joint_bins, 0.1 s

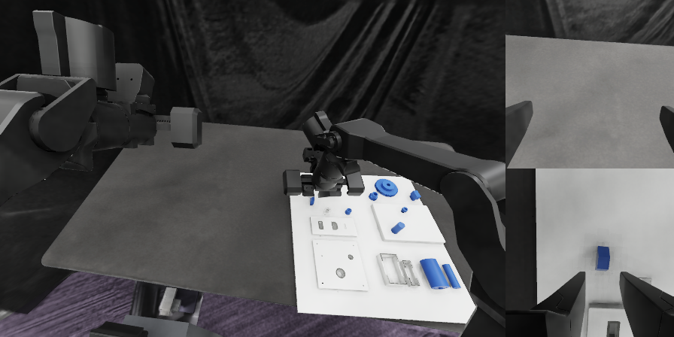R joints 24 114 88 -55 3 18, 377 -94 62, 16 2 -99, 9 -100 0, 23. L joints -2 69 74 -43 0 -1, 352 241 290, 79 -2 -62, -1 -100 2, 86. Camera 43 40 553, 64 7 -77, 10 -99 0

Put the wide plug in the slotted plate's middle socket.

128 131 129 130 129 136 71 128 128 128 128 128 128 255
